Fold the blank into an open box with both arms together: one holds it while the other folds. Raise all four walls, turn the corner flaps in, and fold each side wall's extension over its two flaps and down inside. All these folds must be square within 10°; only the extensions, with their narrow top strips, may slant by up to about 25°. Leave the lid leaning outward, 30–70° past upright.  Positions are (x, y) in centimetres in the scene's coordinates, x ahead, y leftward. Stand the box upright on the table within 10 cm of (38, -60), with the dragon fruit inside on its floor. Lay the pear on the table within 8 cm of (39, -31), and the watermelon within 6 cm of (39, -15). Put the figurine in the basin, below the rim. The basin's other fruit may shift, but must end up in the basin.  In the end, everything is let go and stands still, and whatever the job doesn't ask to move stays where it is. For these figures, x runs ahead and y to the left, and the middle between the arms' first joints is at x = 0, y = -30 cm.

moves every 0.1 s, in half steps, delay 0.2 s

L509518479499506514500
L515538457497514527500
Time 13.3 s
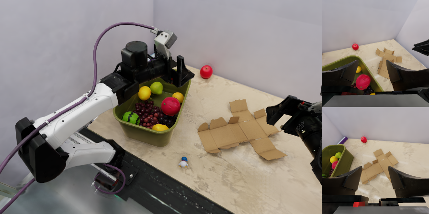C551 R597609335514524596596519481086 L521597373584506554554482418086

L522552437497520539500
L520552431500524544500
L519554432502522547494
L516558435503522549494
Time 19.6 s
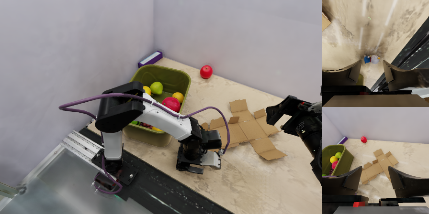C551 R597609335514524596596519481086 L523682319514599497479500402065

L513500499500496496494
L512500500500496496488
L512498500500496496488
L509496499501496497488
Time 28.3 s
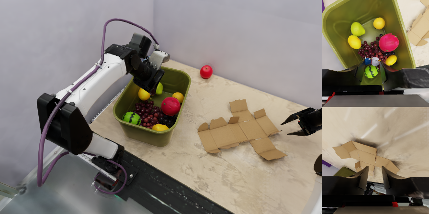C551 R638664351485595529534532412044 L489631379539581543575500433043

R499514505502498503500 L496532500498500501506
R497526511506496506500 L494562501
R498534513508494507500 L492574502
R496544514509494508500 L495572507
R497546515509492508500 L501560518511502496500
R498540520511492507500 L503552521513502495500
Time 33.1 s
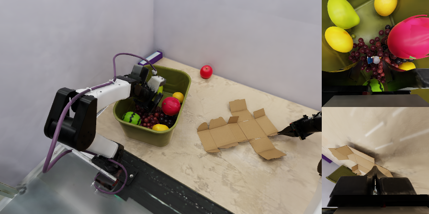C551 R638676353477590538538544418001 L487659381540581542574498433062

R449500444491468496500 L516404484492500507492
R444500442491468496500 L523398484490500506492
R444500442491466496500 L526408481486498508492
R442498443492466493500 L526418473483496510492
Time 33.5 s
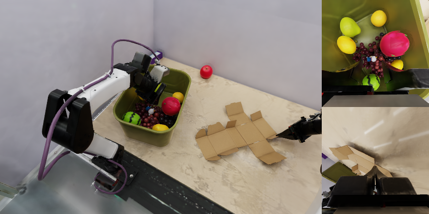C551 R635676349474589537543545422001 L492647381543580541572497431055

R455496457494470494500 L513444474485496511492
R453494453493470492500 L516448472485494511492
R453492453494468494500 L523450471485494511492
R452490449494468494500 L533446474488496511492
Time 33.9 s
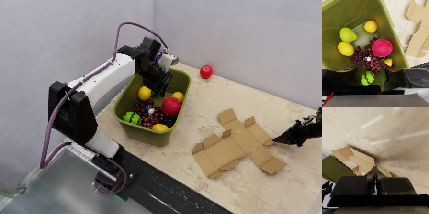C551 R629677344470589533551545426001 L499636379545582535570492429043

R450488448496468493500 L547456473490496510492
R450486448496468493500 L549470469490494510492
R451482450498468492500 L555482466488494511492
R467478466501474490500 L560486468490492510492
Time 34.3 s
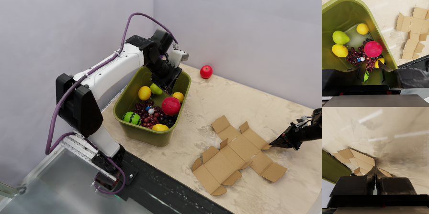C551 R623679339466590528558544431001 L509630375546585527567487427032

R478476478502480492500 L562486471492492509492
R490474487502486492500 L563486473493492508492
R492474491503490494500 L538486485498490508492
R492474491503490494500 L539486487498490508492
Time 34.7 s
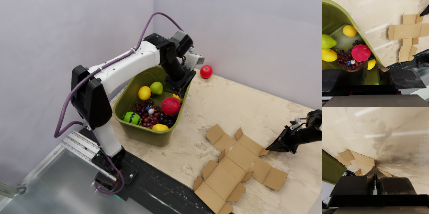C551 R619679335464590524564542435001 L522630369545587518565481426021

R492474491503490494500 L543486487498492508492
R493474492503492494500 L561482481497494506494
R495476496502496496500 L546486483500494507495
R496480498 L541496483498494508495
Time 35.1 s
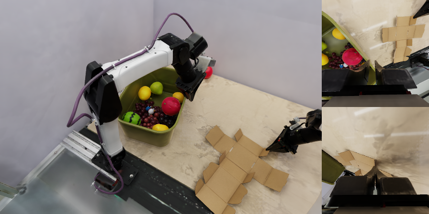C551 R618679334465591523566541438001 L532630365545588512564478427010

R495484499 L542500485497494506495
R495490499 L556502484496496505500
R495496499 L560522480494498506500
R496498500 L554536478493498504500
